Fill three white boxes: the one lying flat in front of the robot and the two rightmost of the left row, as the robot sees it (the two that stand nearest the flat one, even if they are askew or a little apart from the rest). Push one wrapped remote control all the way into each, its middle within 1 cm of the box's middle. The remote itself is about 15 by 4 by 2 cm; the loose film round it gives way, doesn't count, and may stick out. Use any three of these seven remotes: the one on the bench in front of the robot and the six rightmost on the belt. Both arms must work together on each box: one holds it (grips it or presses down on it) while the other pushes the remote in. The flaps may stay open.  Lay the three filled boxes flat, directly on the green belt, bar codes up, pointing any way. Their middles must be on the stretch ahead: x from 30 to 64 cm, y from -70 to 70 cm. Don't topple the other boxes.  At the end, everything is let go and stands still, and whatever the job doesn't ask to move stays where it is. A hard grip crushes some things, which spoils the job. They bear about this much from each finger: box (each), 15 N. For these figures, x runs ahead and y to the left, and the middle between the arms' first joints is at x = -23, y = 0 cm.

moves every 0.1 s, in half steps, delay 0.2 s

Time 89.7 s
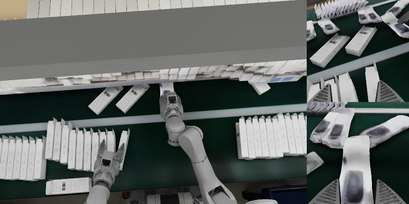C570 R513818376496571570600500506060e547771245 L449804314504563578598513484079e410726175

R499500506502504500500 L491506490
R499500506 L491506490
R495502503500504500500 L491506490
R497502505e484492500 L491506490
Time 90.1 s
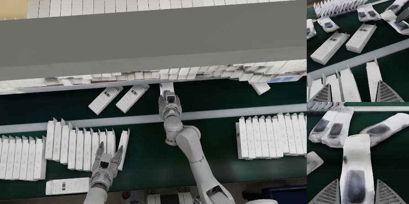C570 R512819376497571571600500504060e545770245 L447805312504564577598514483079e410723173

R495498505 L492504494
L495502497e493492504
Le493494504
hold
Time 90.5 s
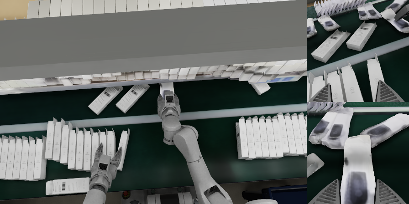C570 R511819377498571571600500503060e544769244 L446805311504564577598514483079e410721172

hold
hold
hold
hold
hold
